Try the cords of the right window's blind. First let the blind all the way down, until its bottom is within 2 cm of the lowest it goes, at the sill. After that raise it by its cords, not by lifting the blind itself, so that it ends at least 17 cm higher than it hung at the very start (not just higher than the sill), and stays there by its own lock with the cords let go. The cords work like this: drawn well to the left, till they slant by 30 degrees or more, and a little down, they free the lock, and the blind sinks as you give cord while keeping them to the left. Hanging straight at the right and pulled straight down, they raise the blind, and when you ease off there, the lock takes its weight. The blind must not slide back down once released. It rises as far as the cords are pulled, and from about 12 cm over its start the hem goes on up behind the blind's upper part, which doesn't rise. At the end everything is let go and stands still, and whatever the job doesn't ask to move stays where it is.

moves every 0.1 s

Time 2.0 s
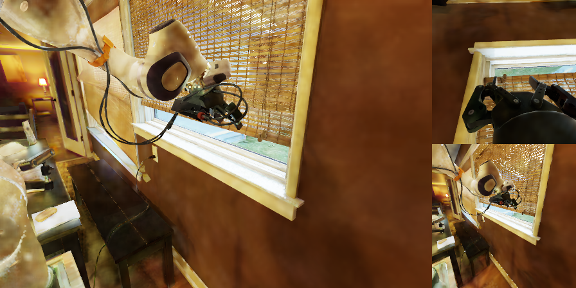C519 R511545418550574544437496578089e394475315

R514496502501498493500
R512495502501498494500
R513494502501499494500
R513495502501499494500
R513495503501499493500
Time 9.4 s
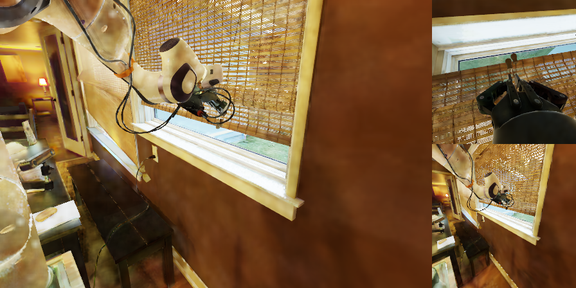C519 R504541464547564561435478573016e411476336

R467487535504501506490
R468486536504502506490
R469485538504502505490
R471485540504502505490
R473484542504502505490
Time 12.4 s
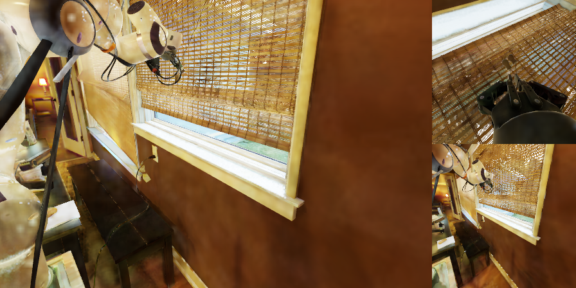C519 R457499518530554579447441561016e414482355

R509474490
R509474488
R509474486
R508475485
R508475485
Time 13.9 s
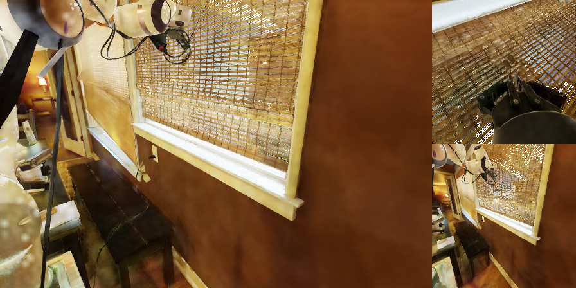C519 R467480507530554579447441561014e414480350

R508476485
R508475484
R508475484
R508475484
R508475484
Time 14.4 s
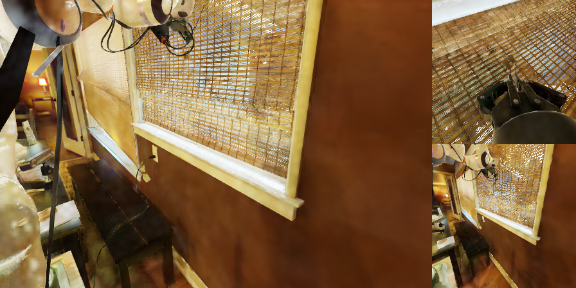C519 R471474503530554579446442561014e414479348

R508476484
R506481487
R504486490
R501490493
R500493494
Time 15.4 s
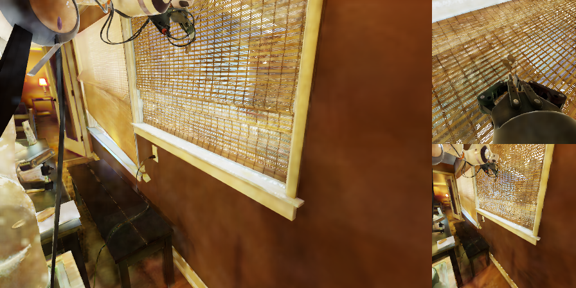C519 R472468500531554578446442561013e413479347

hold
hold
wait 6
R509508490497501499490
R517514480495501497490
R524519471494501495490
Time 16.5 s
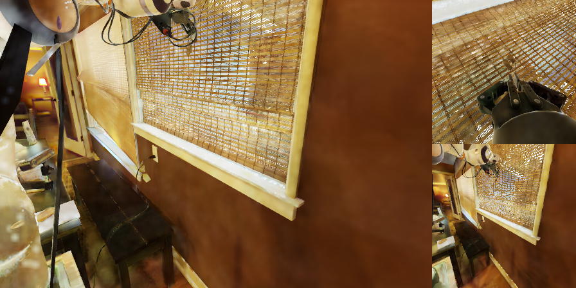C519 R475470498531556577447444563013e413479347

R528521463493500493490
R527522458493500493490
R527521456493500492490
R526521456494500492490
R525521456494499492490
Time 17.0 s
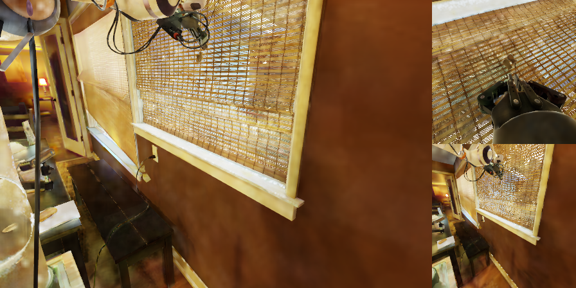C519 R486478486536561571443454568013e411477341

R525521457494499492490
R526521457494499492490
R526521458494500492490
R526521459494500493490
R525521459495499493490
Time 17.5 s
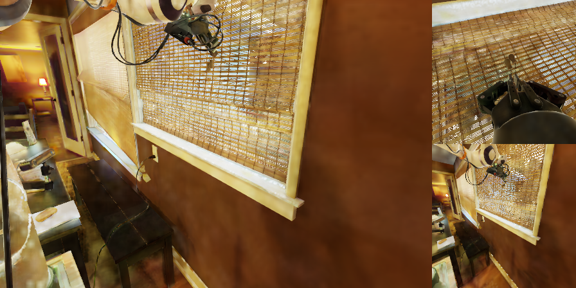C519 R497486472541564565440465572013e408475335

R525521459495499493490
R525522459494499492490
R524522459494499492490
R524522460494499493490
R524522460494499493490
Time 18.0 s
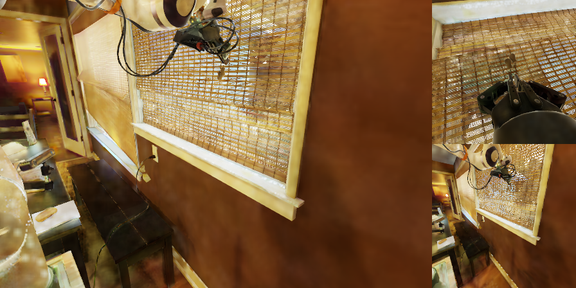C519 R507494459545566560438475574013e406475330

R525522459494499493490
R525522459494499492490
R525522459494499492490
R524522460494499492490
R524524460494499493490
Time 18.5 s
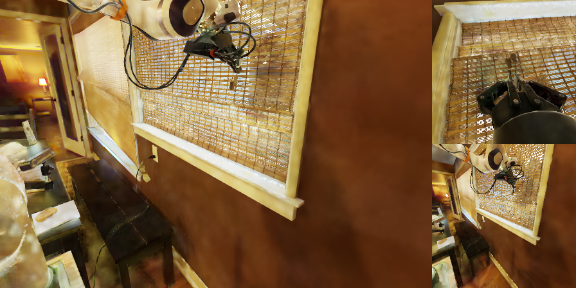C519 R518502446550567555436485576014e405474327

R523525460494499493490
R522528462494499493490
R520531463494499493490
R517535466495499493490
R515538468495499494490
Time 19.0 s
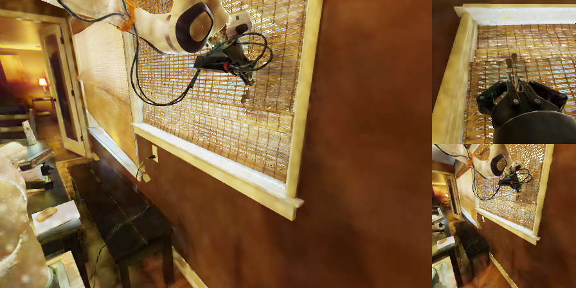C519 R527512435554567551436494576016e405474325

R510542471496499495490
R506548473495499496490
R502554477496499497490
R499557480496499498490
R497559484497499499490
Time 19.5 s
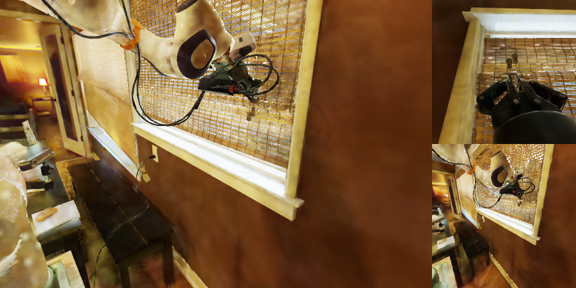C519 R530526428556566549435498576016e406474325

R496560487497499499490
R496560490
R497561492
R498562494
R498562495
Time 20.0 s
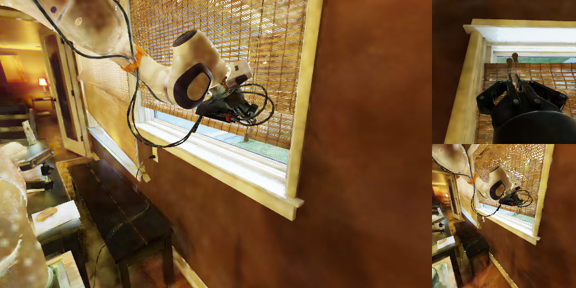C519 R528544426557566549436500576016e408474327

R498562496
R497563496
R497563497
R496562497
R496562497497501499490
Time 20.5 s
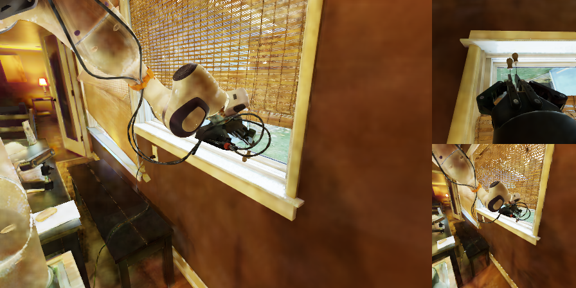C519 R528562425557566549436499577016e414476332

R497547497498499500490
R498548496
R498549495
R498556492
R497563492
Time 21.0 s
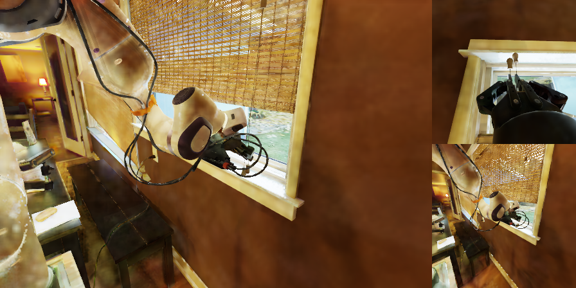C519 R527574424558566548436501577016e420477336

R494566497
R492565501
R492563500
R493556499
R494549498
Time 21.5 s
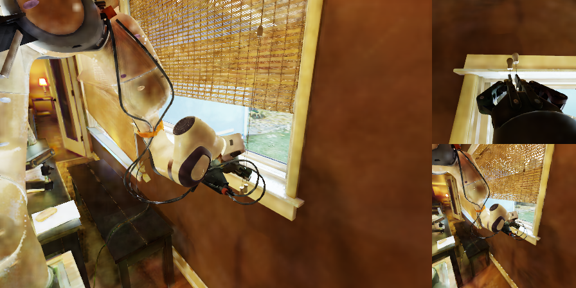C519 R526595423557566549435500576016e431483346

R498529500
R501510503
R506496506
R509488509
R512483511
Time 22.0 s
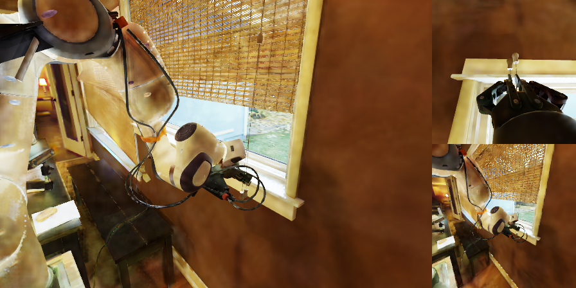C519 R527598423557567548435501576016e433485348

R512479512
R508482510
R503487506
R500491503
R498494501
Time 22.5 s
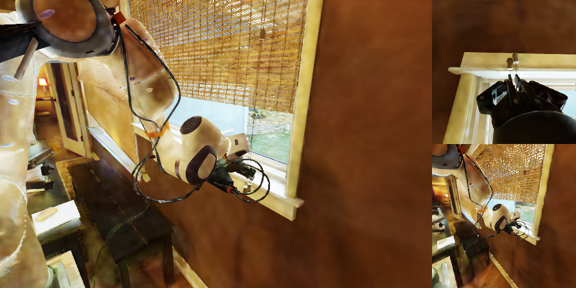C519 R530594426557567548435501576016e433485348

R498495501
R498495501
R498495501
R498495501
R499497501
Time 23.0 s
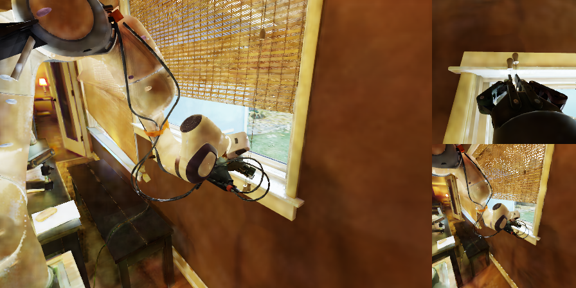C519 R530593426557567548435500576016e432484347

hold
hold
hold
R500502499
R500502498
R500502499
R500502499
R500502499
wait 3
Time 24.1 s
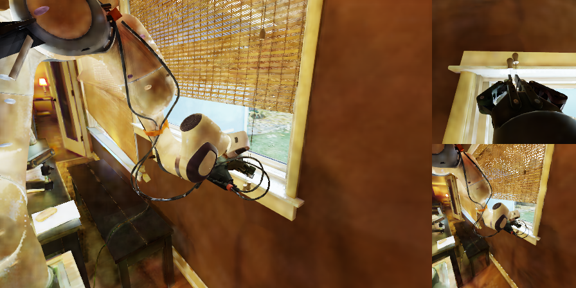C519 R530593426557567548435500576016e432484347

R500501500500500500520
R500501500500500500520
R500501500500500500520
R500500501500500500509
R502498502
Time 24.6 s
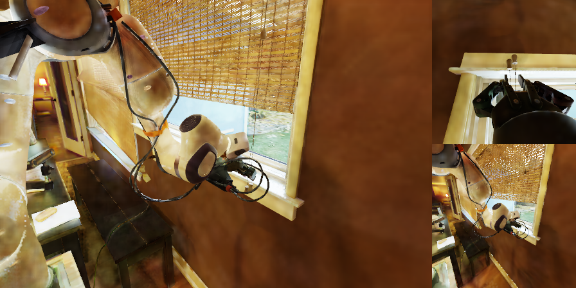C519 R529594426556568548435500576036e432484347

R502497502
R502497502
R502497502
R502497502
R502497502
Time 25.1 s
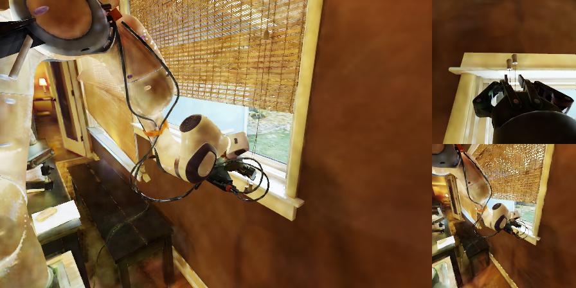C519 R529594426556568548435500576036e432484347

R502498502
R492490494501500499540
R483483485500500500540
R471472475500500500540
R460464467500500500537
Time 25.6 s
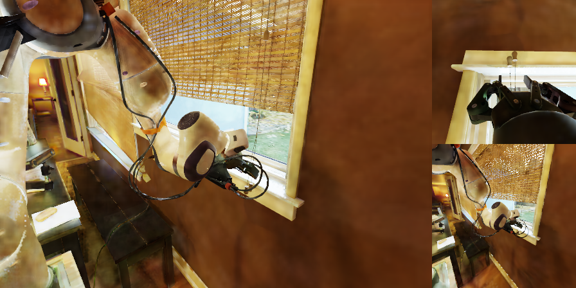C519 R528589424557566548435500576072e429482343

R454459462500499500524
R451457461499499501510
R455461463
R459465466
R469477476
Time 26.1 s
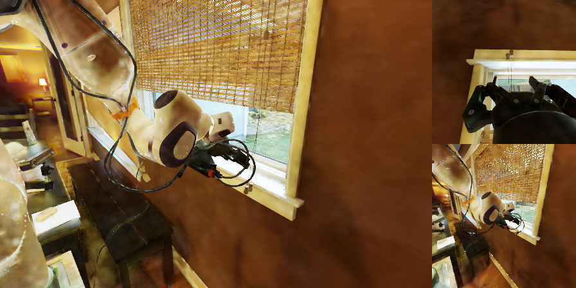C519 R517575414557566548435500576089e413475329

R477488484
R484497491
R489502495
R492503497
R493502497
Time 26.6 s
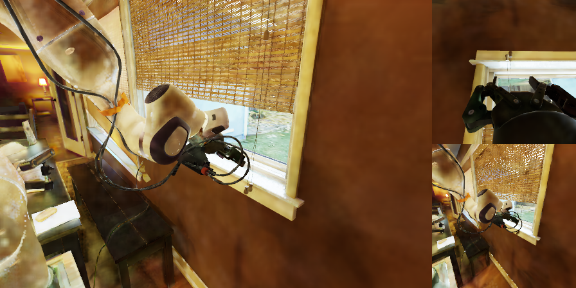C519 R513573411557567548435500576089e407474324

R494501497
R495499498
R497497498
R498497498
R499498498
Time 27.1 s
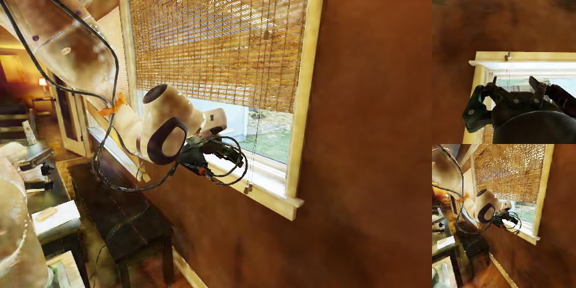C519 R512573411556567549435499576089e407474323

hold
hold
hold
hold
hold
hold
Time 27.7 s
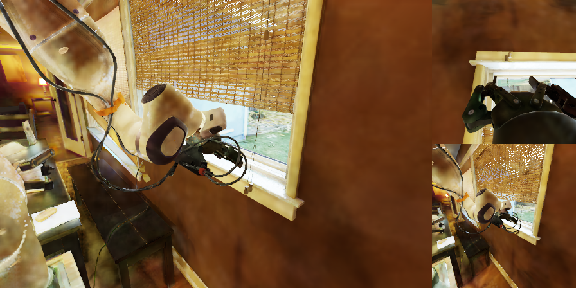C519 R512573410556567548435500576089e406474322

hold
hold
hold
hold
hold
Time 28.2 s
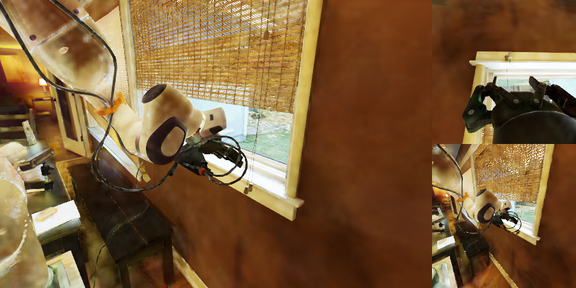C519 R512573410556567548435500576089e406474322

hold
hold
hold
hold
hold
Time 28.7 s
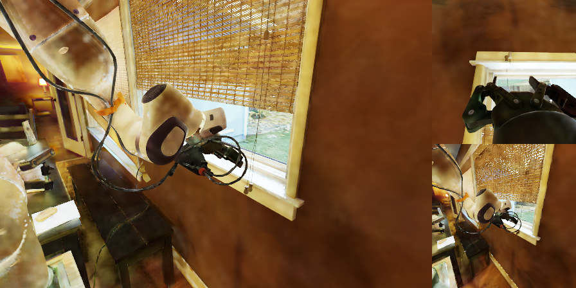C519 R512573410556567548435500576089e406474322

done
